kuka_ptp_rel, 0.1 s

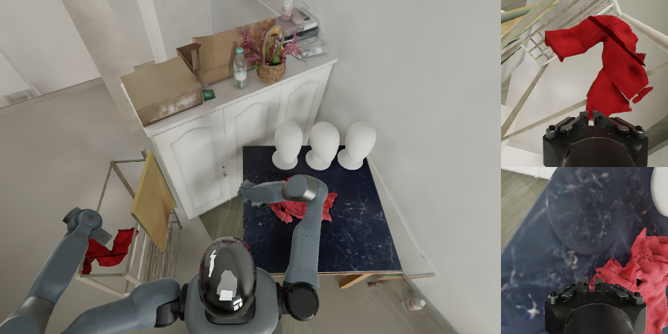R joints -134 -80 68 87 150 -39 50, 529 -174 45, 23 -39 -89, 47 -76 45, 9. L joints 26 42 13 -121 12 -15 56, 302 603 307, 29 45 -85, -85 53 -1, 9. Camera -109 -36 1384, 55 -3 -83, -2 -100 2

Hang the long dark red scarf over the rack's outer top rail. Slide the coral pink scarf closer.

R: PTP_REL {A1 -0.05, A2 0.06, A3 0.08, A4 0.00, A5 -0.03, A6 -0.04, A7 0.07}
R: GRIP(0.0)
L: PTP_REL {A1 0.17, A2 -0.29, A3 0.16, A4 -0.12, A5 0.22, A6 0.39, A7 -0.09}
L: GRIP(0.0)
